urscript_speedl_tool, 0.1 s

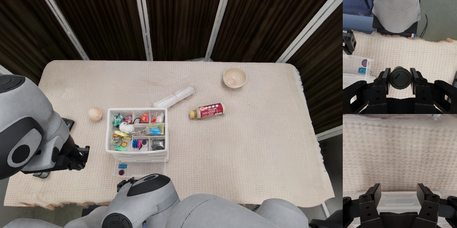R -122 754 25, -2 95 32, -100 -2 -2, 52. L -300 584 67, -2 95 -30, -99 -6 -12, 27. Camera 842, -1 93 37, 100 1 0

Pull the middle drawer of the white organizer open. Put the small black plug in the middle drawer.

speedl(in_tool([0.000, 0.000, 0.000, 0.00, 0.00, 0.00]), a=5) # right
rq_move(1) # right
speedl(in_tool([0.006, 0.001, -0.005, 0.00, 0.00, 0.00]), a=5) # left
rq_move(255) # left
